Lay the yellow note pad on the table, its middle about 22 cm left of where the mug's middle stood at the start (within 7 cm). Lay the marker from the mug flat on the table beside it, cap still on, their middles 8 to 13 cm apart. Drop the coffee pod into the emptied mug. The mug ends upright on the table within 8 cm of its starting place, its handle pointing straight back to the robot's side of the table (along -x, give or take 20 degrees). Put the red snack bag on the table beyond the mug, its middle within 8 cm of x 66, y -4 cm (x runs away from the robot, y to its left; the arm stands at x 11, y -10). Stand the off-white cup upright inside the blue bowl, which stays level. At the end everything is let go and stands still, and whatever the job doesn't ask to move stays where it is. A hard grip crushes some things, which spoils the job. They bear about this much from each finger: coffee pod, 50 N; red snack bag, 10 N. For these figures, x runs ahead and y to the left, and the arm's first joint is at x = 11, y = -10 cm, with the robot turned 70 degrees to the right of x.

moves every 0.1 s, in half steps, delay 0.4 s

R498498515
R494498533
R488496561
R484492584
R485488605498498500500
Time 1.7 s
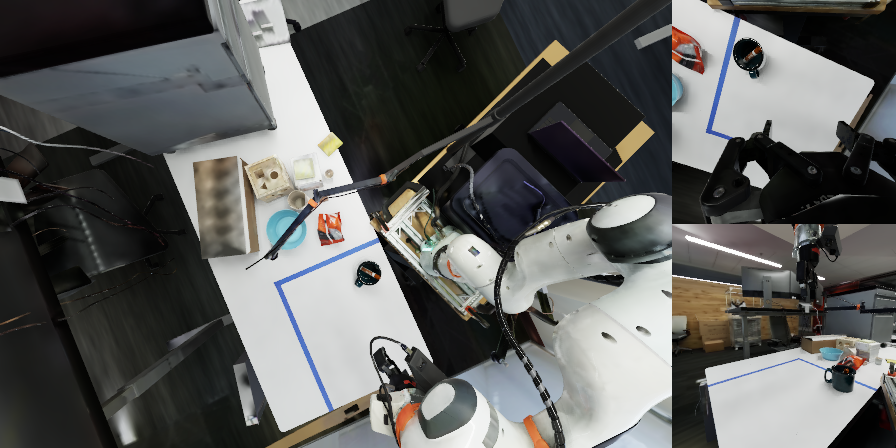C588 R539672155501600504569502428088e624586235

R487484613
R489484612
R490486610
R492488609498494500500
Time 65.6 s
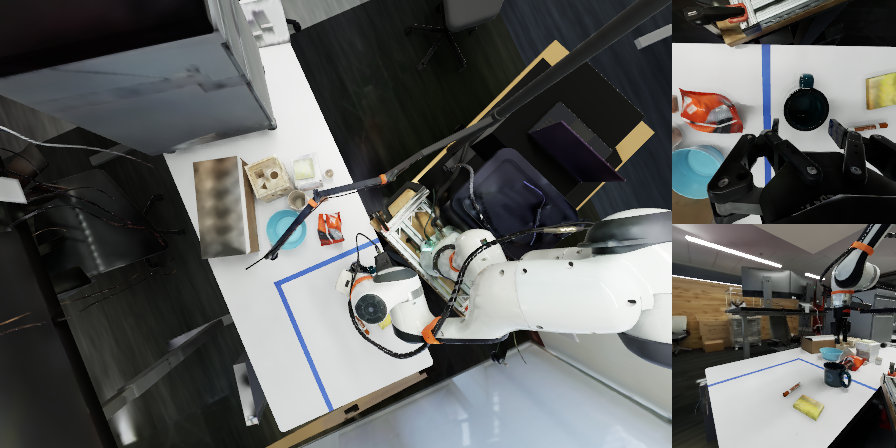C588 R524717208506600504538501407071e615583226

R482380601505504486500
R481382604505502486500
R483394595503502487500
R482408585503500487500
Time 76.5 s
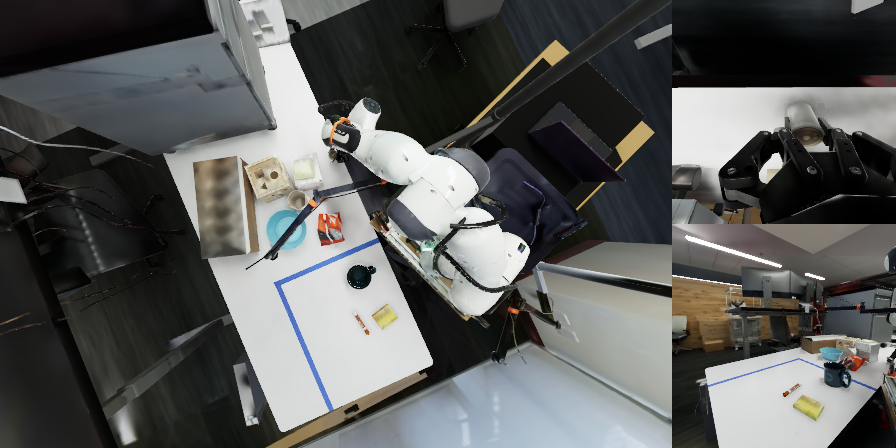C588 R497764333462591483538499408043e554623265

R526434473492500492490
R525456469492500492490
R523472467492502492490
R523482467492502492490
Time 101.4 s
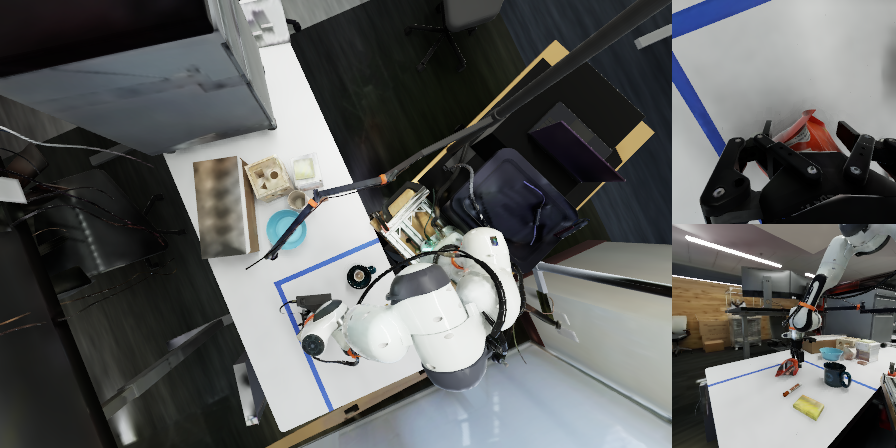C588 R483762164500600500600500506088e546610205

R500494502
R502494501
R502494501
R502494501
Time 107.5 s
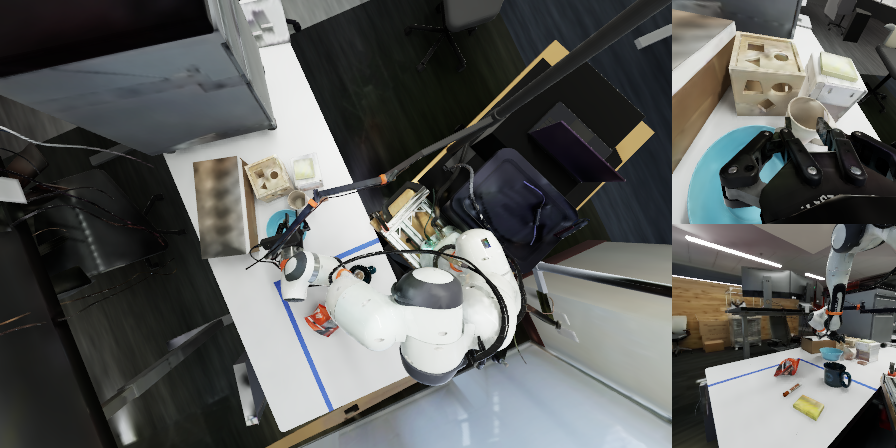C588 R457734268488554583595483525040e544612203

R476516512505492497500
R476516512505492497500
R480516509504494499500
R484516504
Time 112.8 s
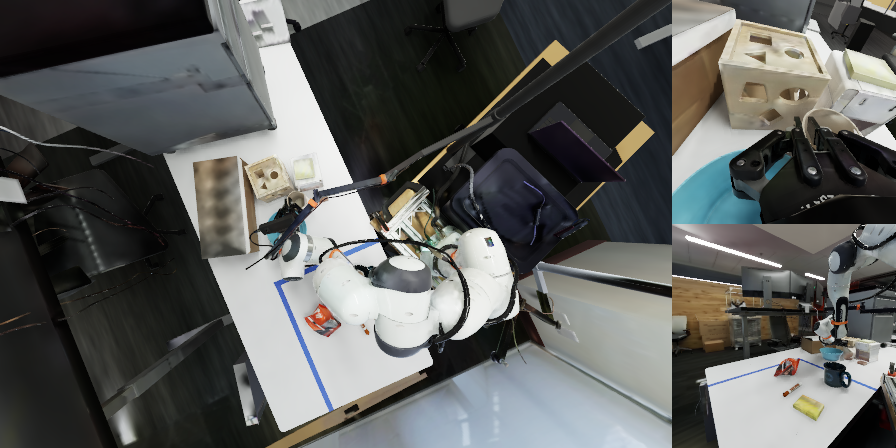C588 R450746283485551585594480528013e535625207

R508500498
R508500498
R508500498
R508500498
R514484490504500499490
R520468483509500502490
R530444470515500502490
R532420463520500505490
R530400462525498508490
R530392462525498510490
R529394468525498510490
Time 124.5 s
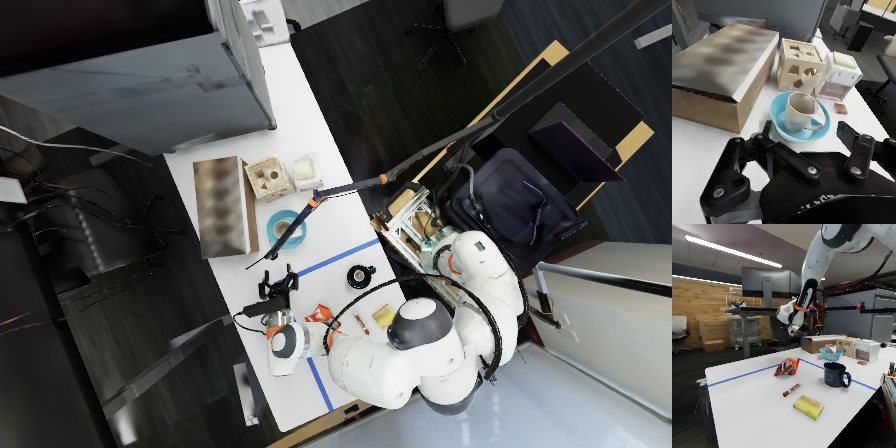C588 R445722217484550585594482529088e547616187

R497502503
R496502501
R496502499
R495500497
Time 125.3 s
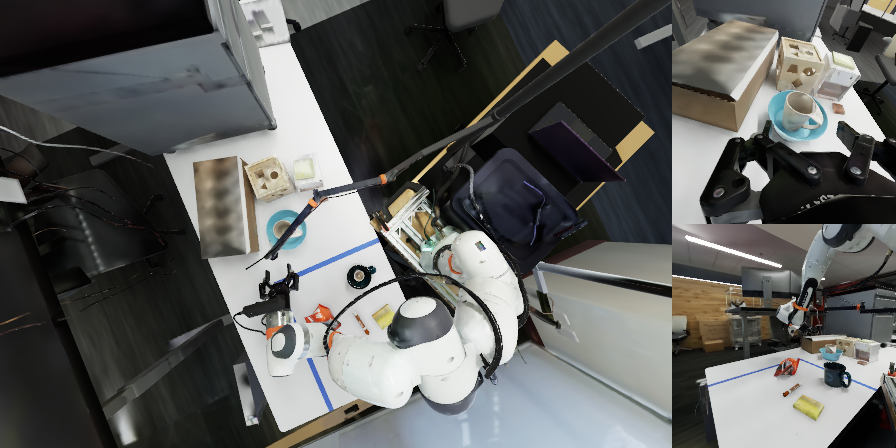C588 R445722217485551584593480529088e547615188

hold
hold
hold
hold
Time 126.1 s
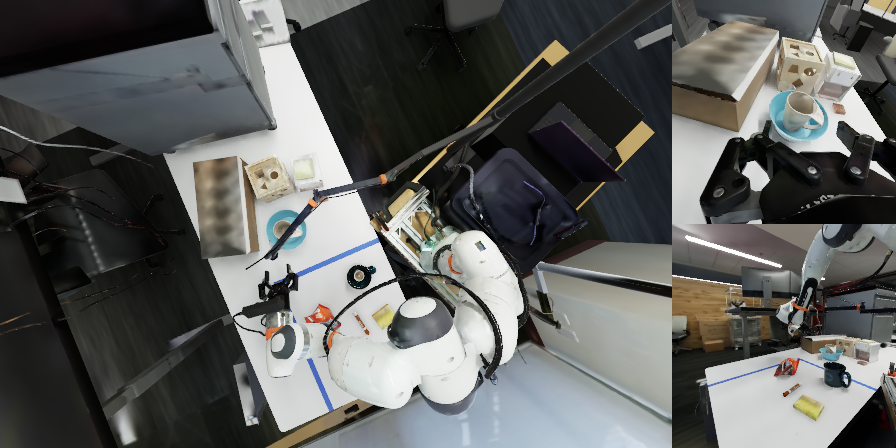C588 R445721217484551584594480529088e547615188

hold
hold
hold
hold
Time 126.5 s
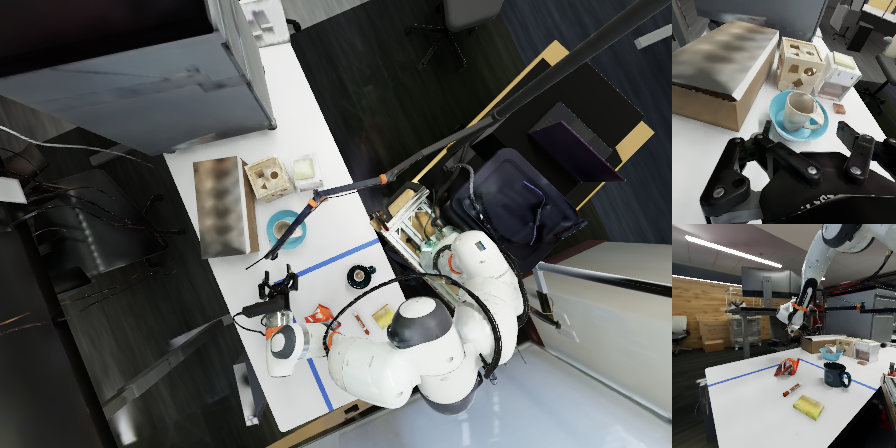C588 R445722217484551584593480529088e547616188

done
